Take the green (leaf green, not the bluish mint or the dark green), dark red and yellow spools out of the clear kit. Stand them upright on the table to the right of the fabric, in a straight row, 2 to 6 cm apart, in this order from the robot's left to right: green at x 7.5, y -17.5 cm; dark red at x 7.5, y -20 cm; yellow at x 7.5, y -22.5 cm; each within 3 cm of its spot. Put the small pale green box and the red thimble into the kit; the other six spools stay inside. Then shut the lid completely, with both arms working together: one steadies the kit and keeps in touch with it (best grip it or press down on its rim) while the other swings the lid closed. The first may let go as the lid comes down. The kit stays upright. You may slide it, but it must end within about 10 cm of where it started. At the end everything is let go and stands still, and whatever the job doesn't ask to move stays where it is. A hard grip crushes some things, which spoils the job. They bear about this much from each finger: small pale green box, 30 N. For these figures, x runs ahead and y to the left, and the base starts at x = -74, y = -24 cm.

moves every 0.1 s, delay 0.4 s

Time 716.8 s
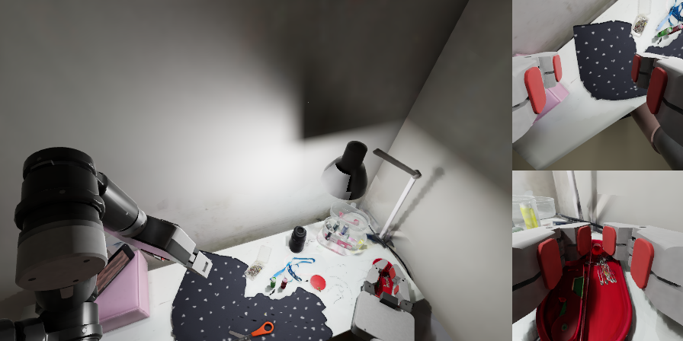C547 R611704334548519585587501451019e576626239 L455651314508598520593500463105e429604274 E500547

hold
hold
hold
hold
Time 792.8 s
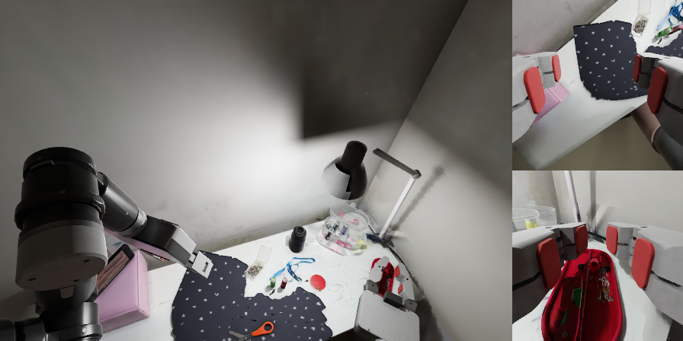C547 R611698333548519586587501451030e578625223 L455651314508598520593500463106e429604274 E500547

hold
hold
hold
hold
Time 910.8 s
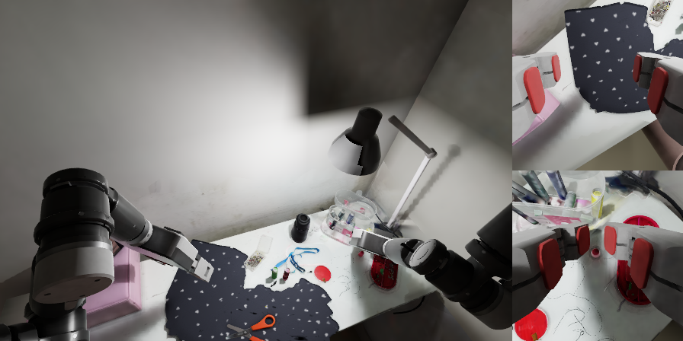C546 R591682341520585548591502458024e610549299 L459658313507598521593501464105e428608272 E500547

hold
hold
hold
hold
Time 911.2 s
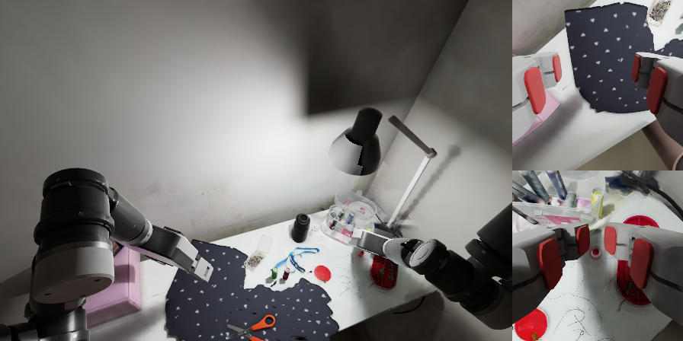C546 R591682341520585548591502458024e610549299 L459658313507598521593501464104e428608272 E500547

hold
hold
hold
hold
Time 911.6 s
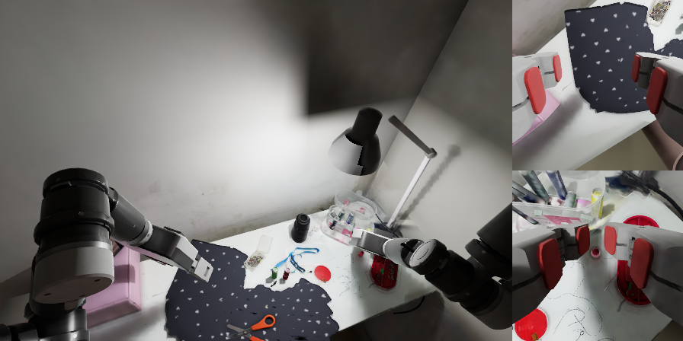C546 R591682341520585548591502458024e610549299 L459658313507598521593501464105e428608272 E500547

hold
hold
hold
hold
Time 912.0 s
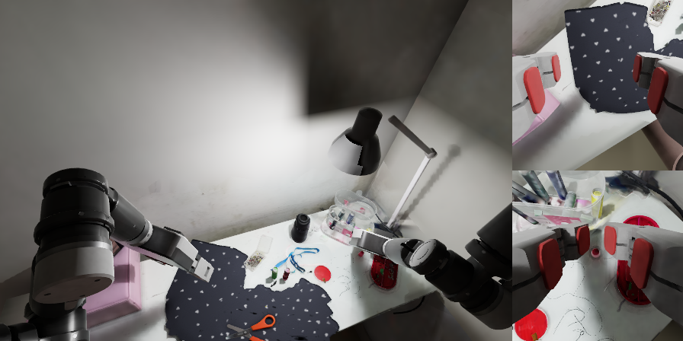C546 R591682341520585548591502458024e610549299 L459658313507598521593501464105e428608272 E500547

hold
hold
hold
hold
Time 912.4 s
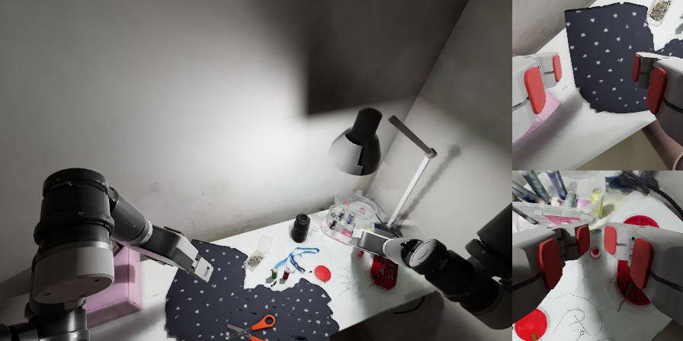C546 R591682341520585548591502458024e610549299 L459658313507598521593501464104e428608272 E500547

hold
hold
hold
hold
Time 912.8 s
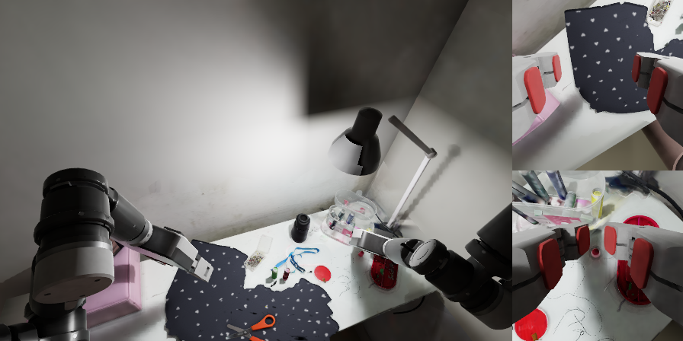C546 R591682341520585548591502458024e610549299 L459658313507598521593501464105e428608272 E500547

hold
hold
hold
hold
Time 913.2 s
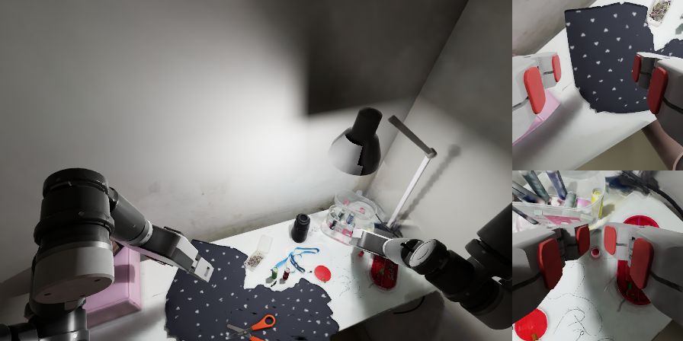C546 R591682341520585548591502458024e610549299 L459658313507598521593501464105e428608272 E500547

hold
hold
hold
hold
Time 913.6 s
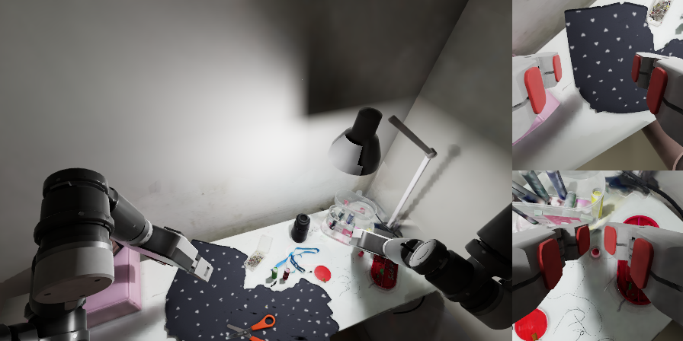C546 R591682341520585548591502458024e610549299 L459658313507598521593501464104e428608272 E500547

hold
hold
hold
hold
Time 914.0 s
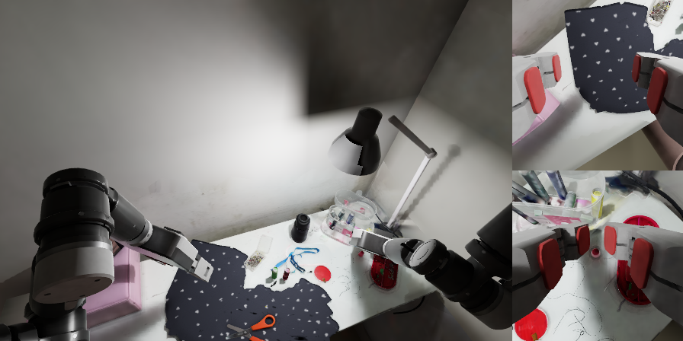C546 R591682341520585548591502458024e610549299 L459658313507598521593501464105e428608272 E500547

hold
hold
hold
hold
